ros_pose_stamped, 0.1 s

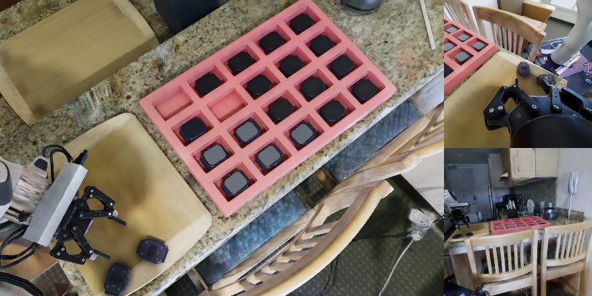R 409 172 69, -29 -67 -69, -93 36 4, 65. Camera 308 -38 848, 35 0 -94, 0 -100 0
pose: {position: {x: 0.4094, y: 0.1717, z: 0.0692}, orientation: {x: 0.526, y: -0.753, z: 0.208, w: 0.337}}
gripper: {position: 0.0653}

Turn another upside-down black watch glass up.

pose: {position: {x: 0.3799, y: 0.1827, z: 0.0740}, orientation: {x: 0.523, y: -0.718, z: 0.268, w: 0.373}}
gripper: {position: 0.0651}
